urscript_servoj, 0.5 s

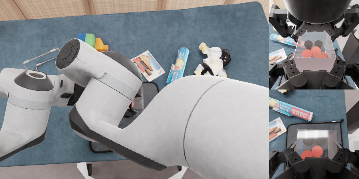R joints 12 2 30 -131 -21 116 98, 379 -7 198, 0 -40 -92, -100 0 0, 74. L joints -46 -4 43 -152 -72 118 99, 381 52 194, -3 -86 -50, -100 3 0, 74. Camera 140 1 872, 38 -2 -93, -5 -100 0
servoj([0.2026, 0.0333, 0.5151, -2.2940, -0.3612, 2.0234, 1.7106]) # right
rq_move(33) # right
servoj([-0.7971, -0.0753, 0.7548, -2.6496, -1.2505, 2.0636, 1.7211]) # left
rq_move(34) # left

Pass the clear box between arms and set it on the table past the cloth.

servoj([0.1982, 0.0374, 0.5109, -2.2953, -0.3550, 2.0321, 1.6980]) # right
rq_move(0) # right
servoj([-0.8007, -0.0853, 0.7552, -2.6523, -1.2549, 2.0638, 1.7153]) # left
rq_move(154) # left
